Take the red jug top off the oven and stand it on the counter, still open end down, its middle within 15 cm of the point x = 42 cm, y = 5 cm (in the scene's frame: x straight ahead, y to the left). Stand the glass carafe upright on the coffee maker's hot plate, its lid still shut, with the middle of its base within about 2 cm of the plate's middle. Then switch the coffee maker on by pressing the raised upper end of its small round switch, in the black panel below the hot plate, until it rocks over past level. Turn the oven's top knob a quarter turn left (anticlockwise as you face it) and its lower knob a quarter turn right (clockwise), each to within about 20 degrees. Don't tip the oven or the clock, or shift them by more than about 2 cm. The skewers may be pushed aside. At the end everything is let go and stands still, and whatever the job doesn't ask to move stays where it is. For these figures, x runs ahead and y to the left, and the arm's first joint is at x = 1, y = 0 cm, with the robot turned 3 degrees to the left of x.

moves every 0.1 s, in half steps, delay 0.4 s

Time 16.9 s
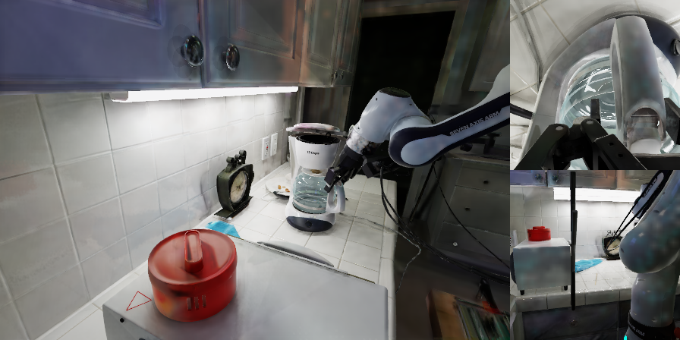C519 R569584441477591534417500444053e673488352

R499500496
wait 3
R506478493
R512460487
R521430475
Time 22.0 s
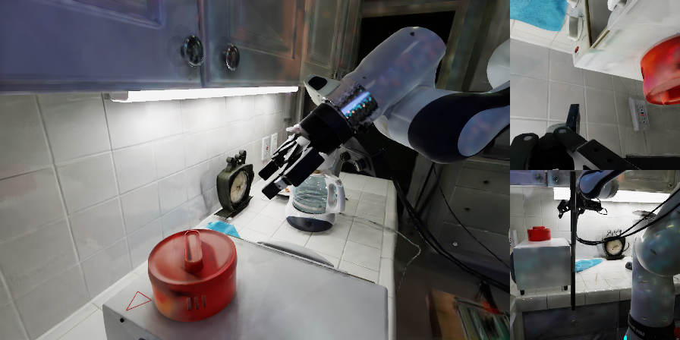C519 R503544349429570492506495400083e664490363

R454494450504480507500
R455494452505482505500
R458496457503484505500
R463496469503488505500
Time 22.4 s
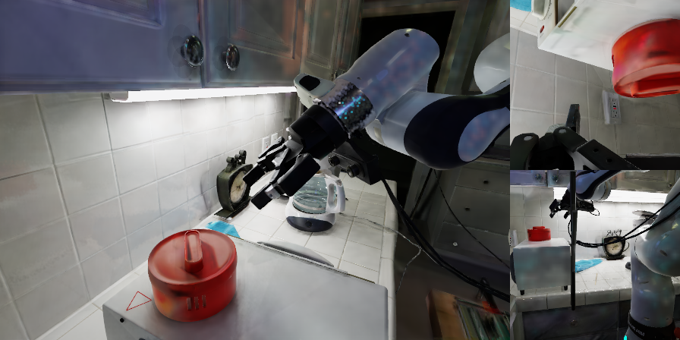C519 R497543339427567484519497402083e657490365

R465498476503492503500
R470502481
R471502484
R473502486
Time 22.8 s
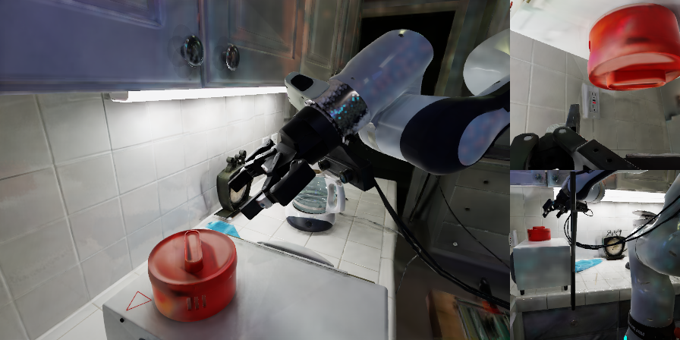C519 R493543331427565478528499404083e652490366

R475502487
R474502489
R474502489
R477502494
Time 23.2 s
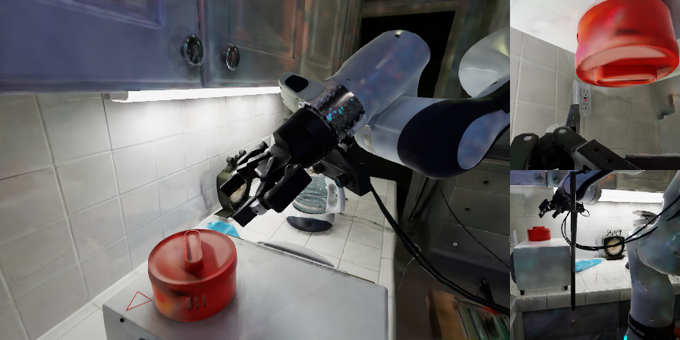C519 R491543327427564476530499405083e649490366

R480500499
R483500502
R484498504
R484498504
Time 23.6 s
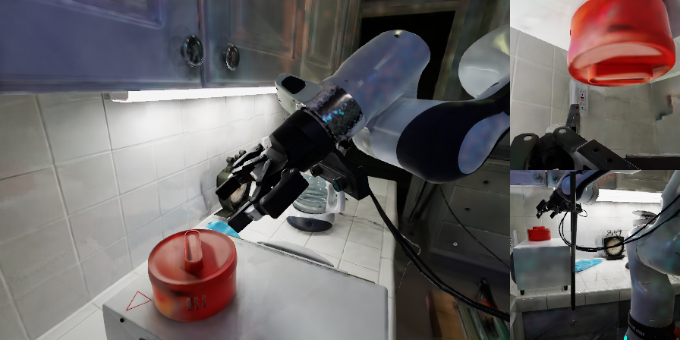C519 R489543324427564476531500405083e647489364

R485498502
R487500501
R492500500
R496500501
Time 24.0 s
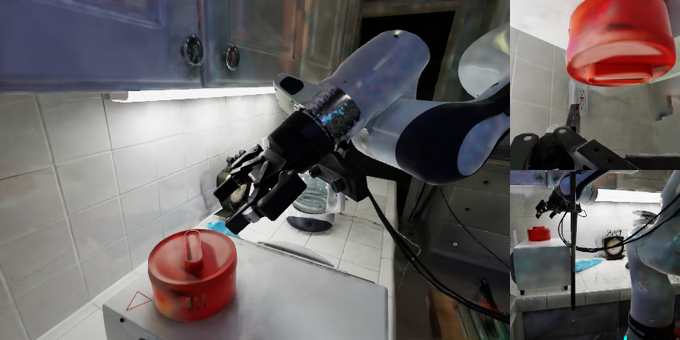C519 R489544324427564476531500405083e646488363

hold
hold
hold
hold
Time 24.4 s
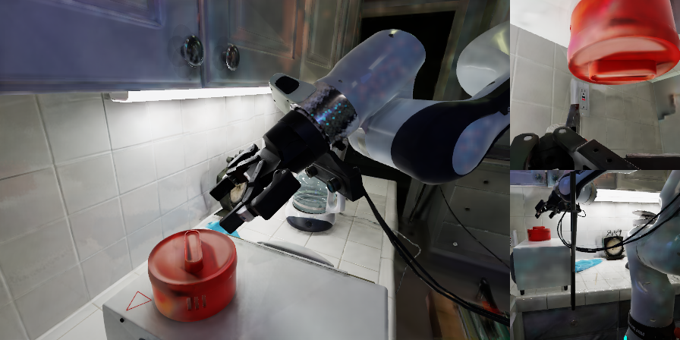C519 R487543324427564477530500405083e645488363

hold
R493510496500496500500
R484518491
R471532486498494499500
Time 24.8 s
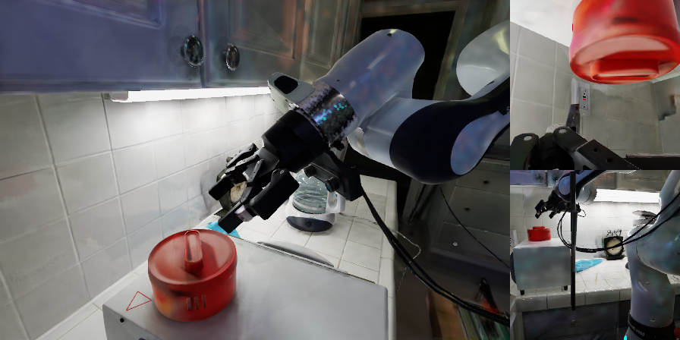C519 R487543325427564477530501405083e644488362

R463536484
R466530487500496500500
R468526487
R472520490
R475518493502498501500
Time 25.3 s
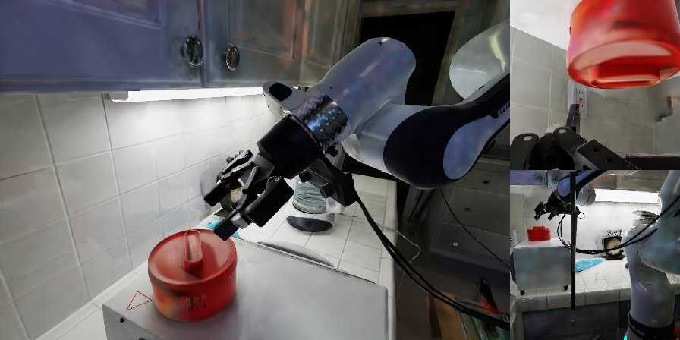C519 R485547323428564475533500405083e641488363

R480512497
R484510498
R486508498
R488510497
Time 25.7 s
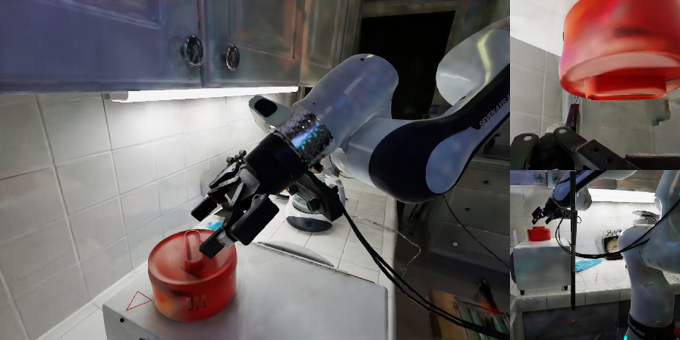C519 R481551321428564473534499406083e635489362

R490508497
R492510498
R494510500
R496508501
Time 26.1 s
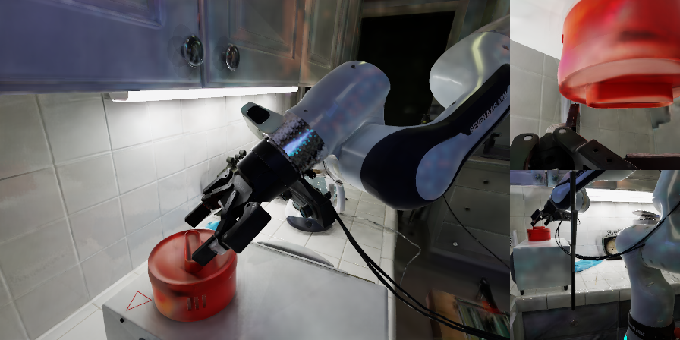C519 R479554321429565473535500406083e632489362

R496504501
hold
hold
hold
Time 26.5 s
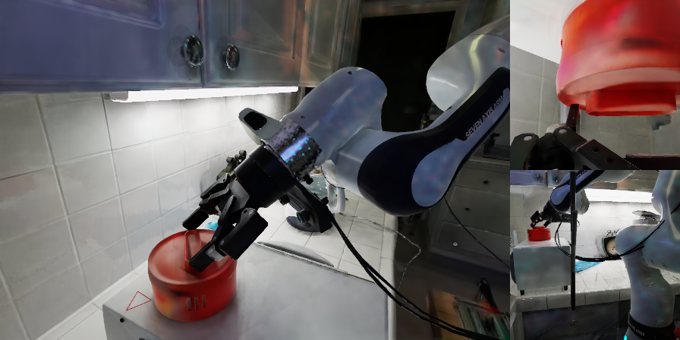C519 R478556321429565473535500406083e631489361

hold
R498498499499500502460
R500498500499500502460
R500500500500500500460
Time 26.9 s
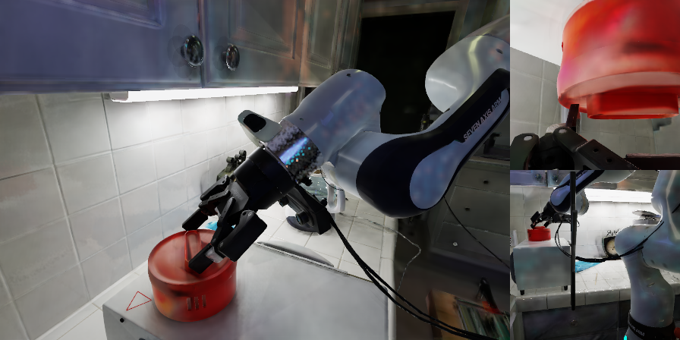C519 R478556321429565473535500406083e630489361

R502500501500500500460
R502500501500500500460
R502500499500500500460
R502500501
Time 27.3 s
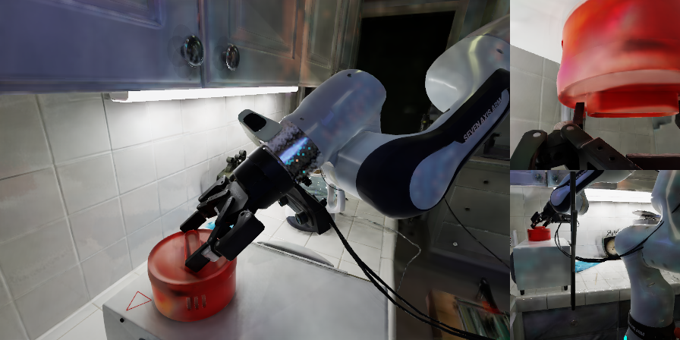C519 R477556321428564473535500406075e630489361

R502500501
R502500501
R502500501
R504488501
R506476502
R528460510
R551448520
R569460542
R580476557499502496490
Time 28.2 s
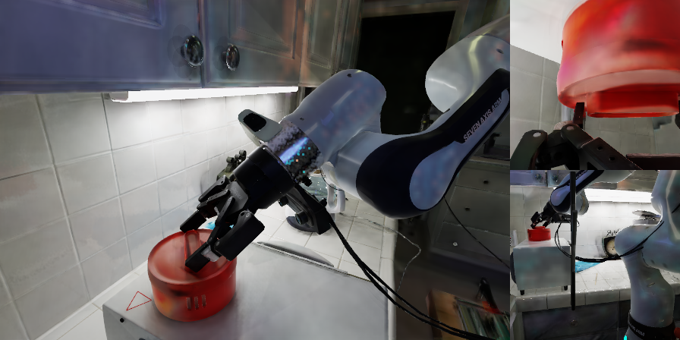C519 R477555321428564473535500406075e631489361

R584488564
R585494567495502496490
R588496565495502496490
R588496564
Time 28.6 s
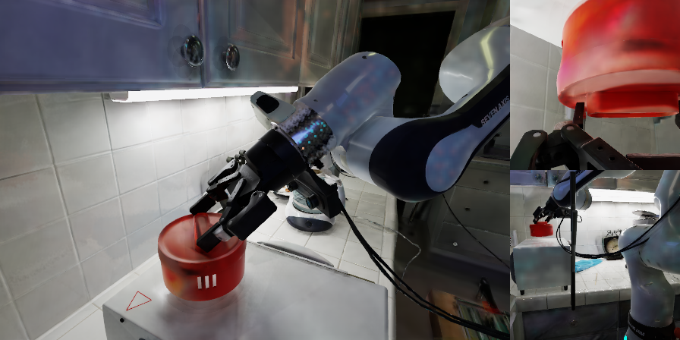C519 R482549324427563475534502406075e638488362

R571496542
R571496542
R574498547499498498490
R582498558
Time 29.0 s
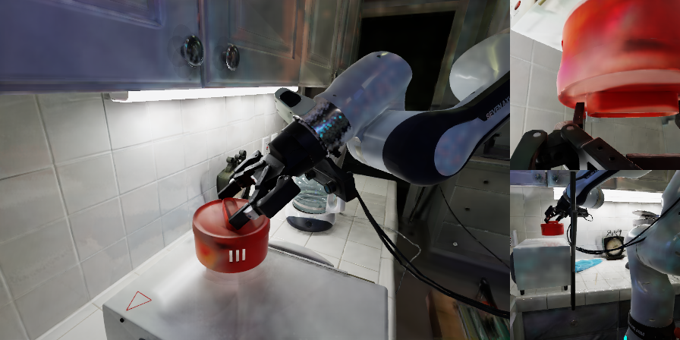C519 R491548336426564477531502405075e649491367

R568498546
R570496546501498498490e583538523
R574496549501500498490e586542519
R580498557
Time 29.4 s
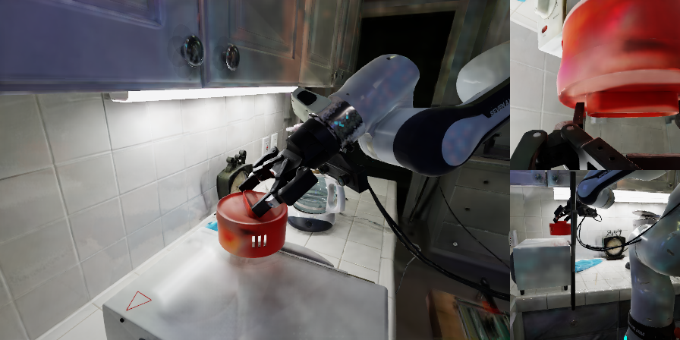C519 R499548344426564477530500405075e659494373

R567498543
R570498546
R574498549502500499490
R581498559
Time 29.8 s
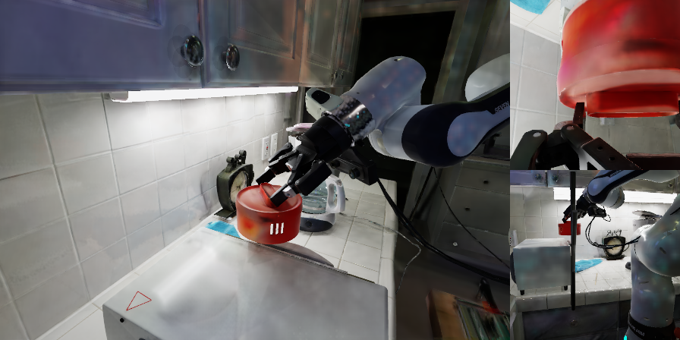C519 R507548353426564477529499404075e668499375

R568498546
R570498546
R572500549502500499490
R576504556
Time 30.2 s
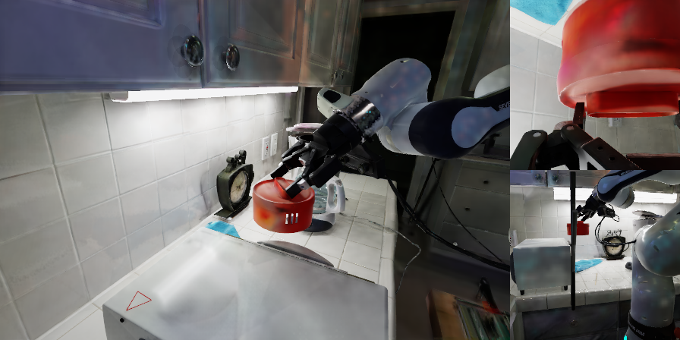C519 R514548361426564478528499404075e677503377

R580514563502502499490
R582524564
R573528553
R568544548500500500490
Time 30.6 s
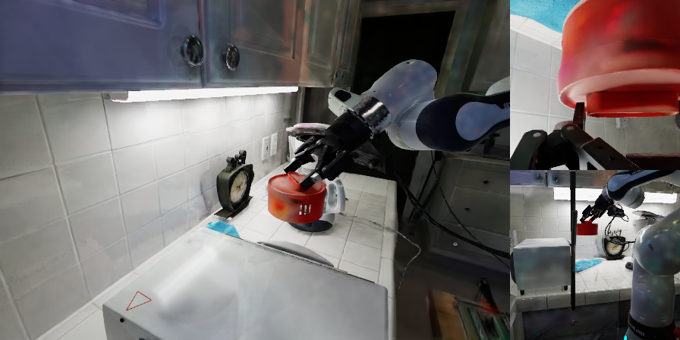C519 R521548369426564479527499404075e685508377

R563556542e557550489
R553554533500500500490e547542488
R548564530502502499490
R541572524
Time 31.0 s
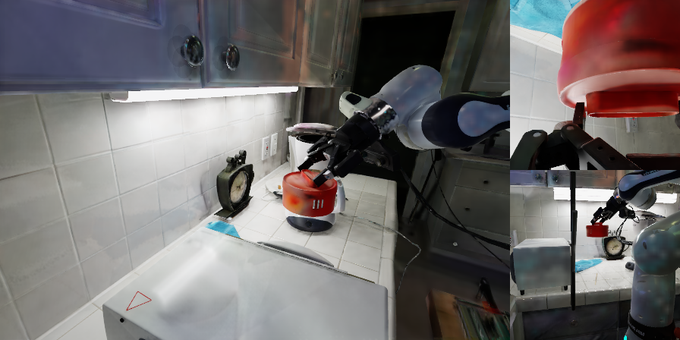C519 R531551380426564481525500403075e695515375

R535574522
R530580519501502502490
R524584517
R522590516503504505490
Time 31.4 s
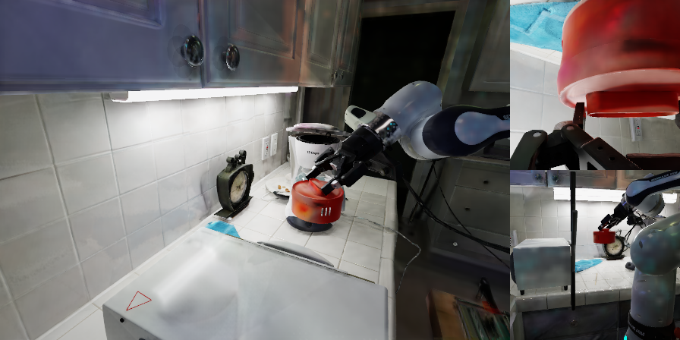C519 R538560386426565481524499403075e700519374

R518566511
R518568511
R517572513
R518586517504504499490
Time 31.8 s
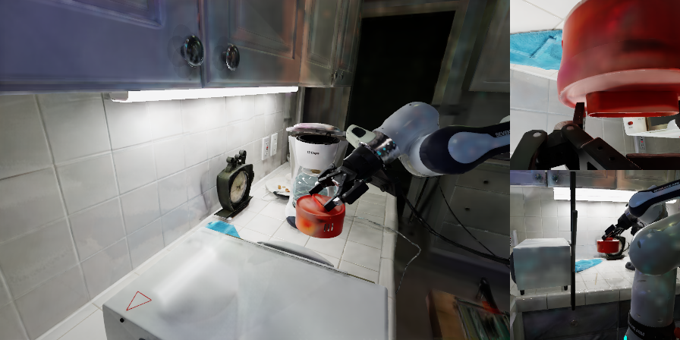C519 R541573389426565481523498403075e702521374

R513568512
R508564508
R503560505
R502560507
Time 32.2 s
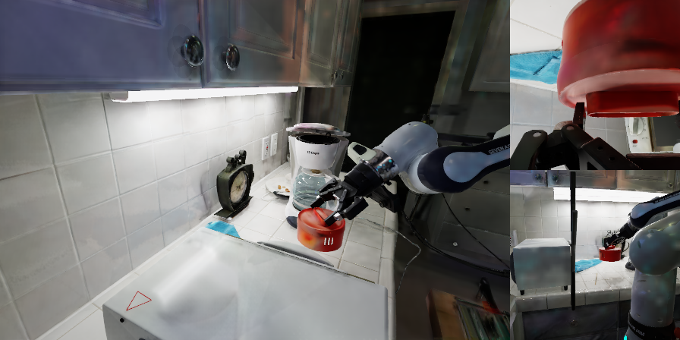C519 R544583391425564482522498402075e702522375

R503554505
R501544502
R499536502
R498530501
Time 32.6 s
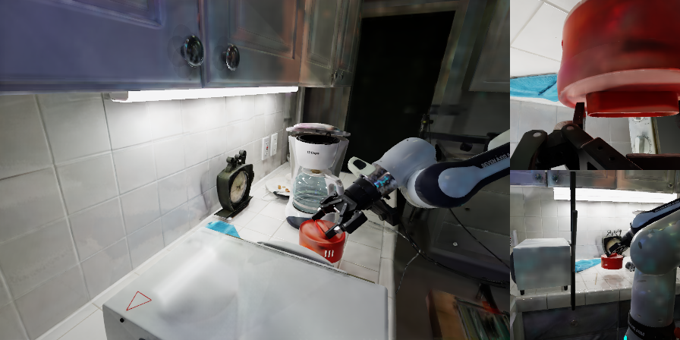C519 R546594393425564483521498402075e700522377

R498526501
R498522501
R498518501
R498518501
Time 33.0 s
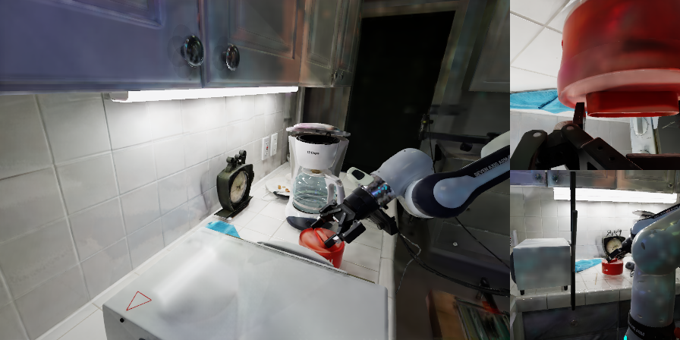C519 R546600393425564483521498402075e698522379

R498518501
R498514501
R498510501e497508510
R499506504e500508506
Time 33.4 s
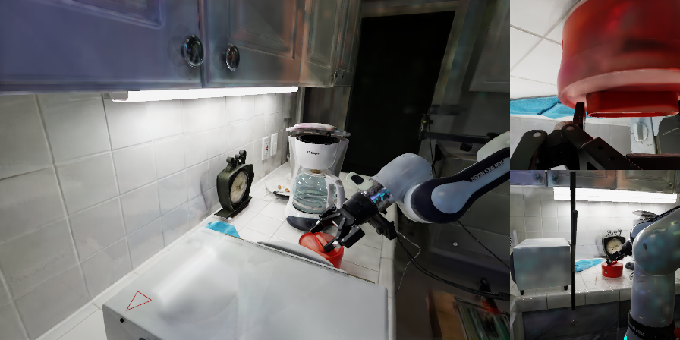C519 R546603393425564483521498402075e696521380

R499504504
R499504504
R499504504
R499504504
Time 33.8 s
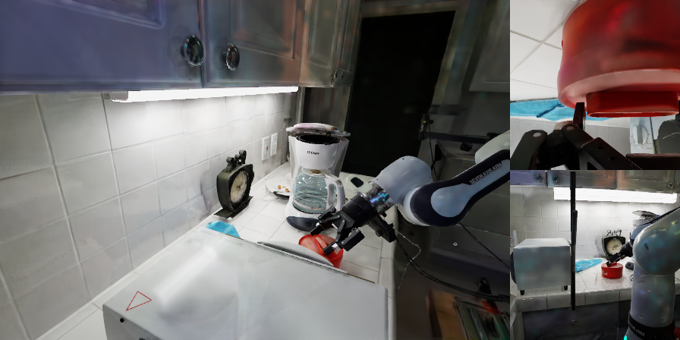C519 R546605393425564483521499402075e695521381

R499504504
R499504504
R499504502
hold
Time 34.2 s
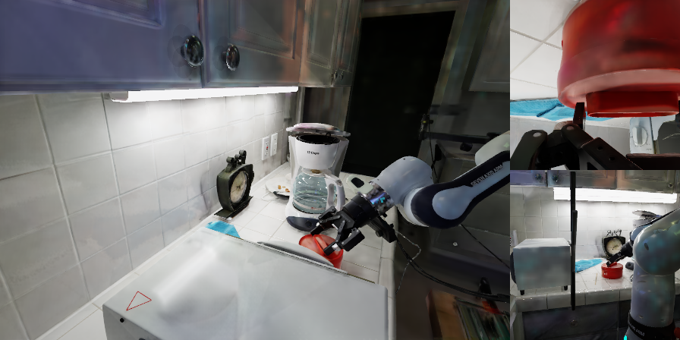C519 R546605393425564484521500402075e695522381

R502504501
R502504501
R502504499
R502504499501500498514
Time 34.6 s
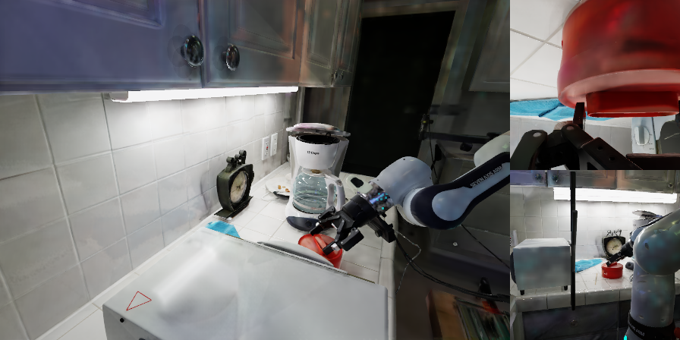C519 R546605393425564484520500402075e695522382

R502504499501500498509
R502504499501500498509
hold
R499496498
R499494498
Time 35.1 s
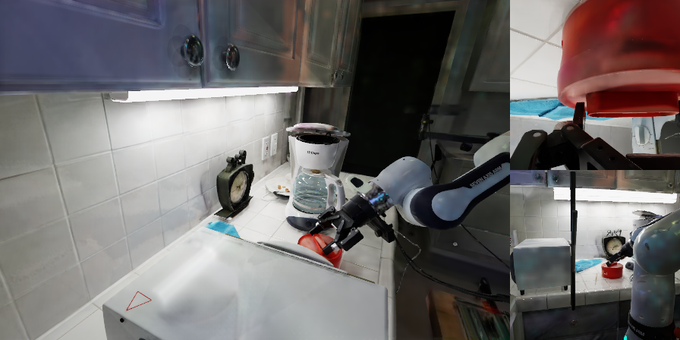C519 R546605393425564484520500402077e695522382

R498494499
R498494499
R500494500
R500494500
R500496500
R506476502
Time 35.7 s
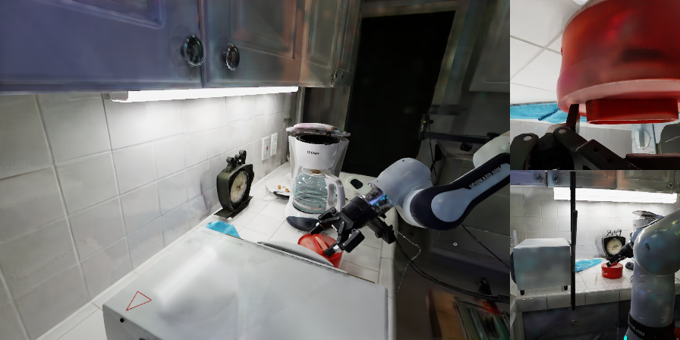C519 R546606393425564484521500402084e694522382

R510456503
R517430505498504499500
R526412505494506498500
R528422504490516497460
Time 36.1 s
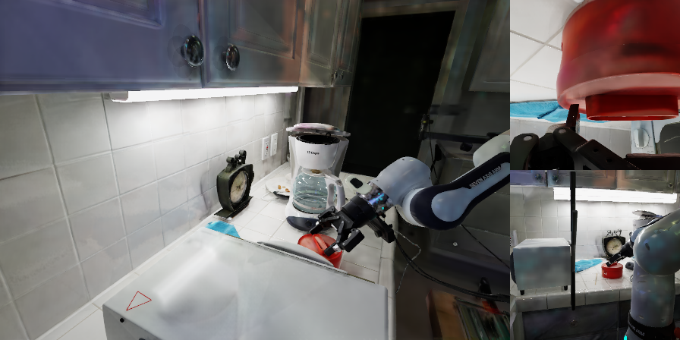C519 R546606393425564484521501402084e694521382

R529436502486526498460
R527462501485538496460
R524480502484546491460
R523492508485552488460
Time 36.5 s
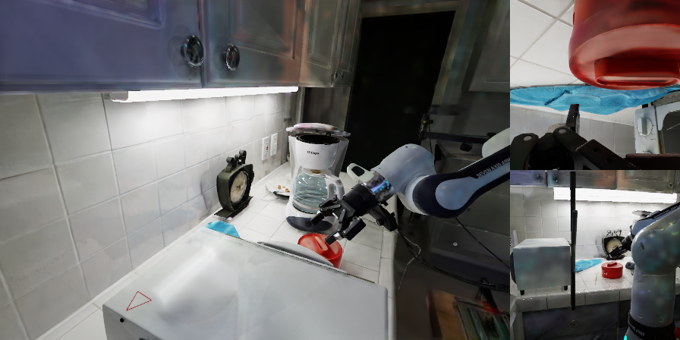C519 R546596396426566487519503402082e698519377

R522502512485554486460
R522508518488556484460
R523510521488558484465
R525512523488558484474
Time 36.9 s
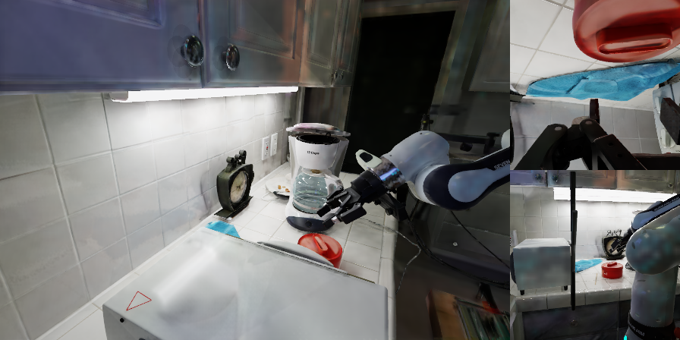C519 R549587397425566496502496400049e700513368

R526512526488558484483e414418398
R526510528487558486493
R524504527487558488500
R523498529489558489500
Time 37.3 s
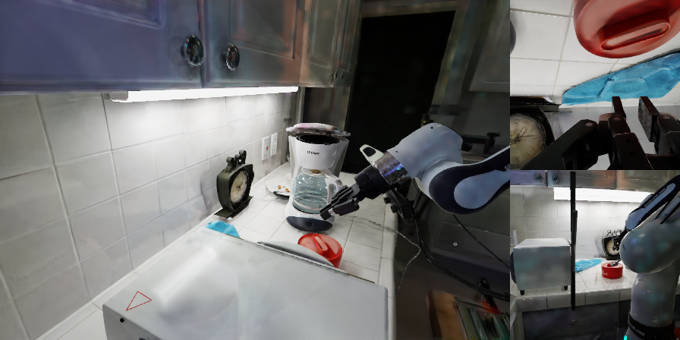C519 R550585399429569509479491403016e692499356

R525496532489558489500
R526494534487558486500
R527490536487558486500
R525490538487558486500
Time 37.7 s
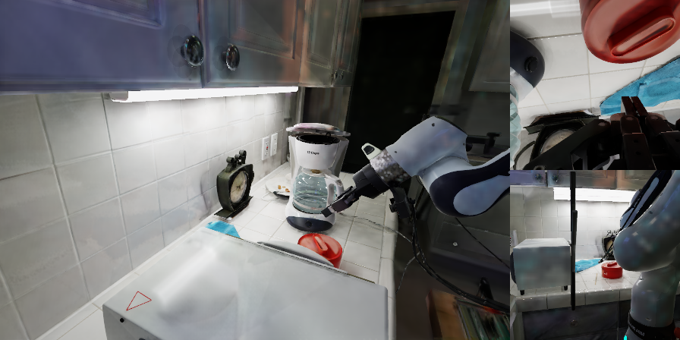C519 R552585401439576523452488413000e680488342

R523492537489560489500
R518498540489560489500
R513506543487560488500
R508516548487558486500
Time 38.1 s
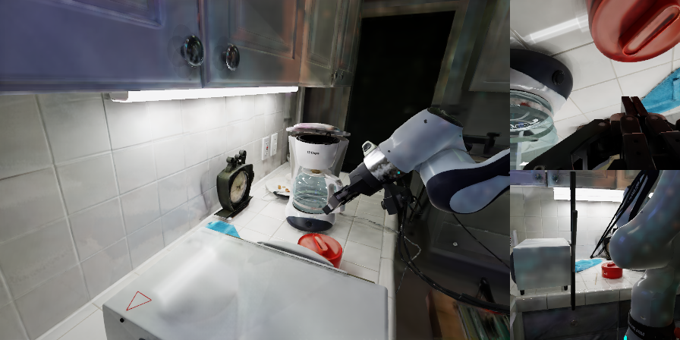C519 R553584404451581534430487430000e672484332

R502524552487558486500
R495534557487558486500
R490542559487560486500
R485548562487560486500
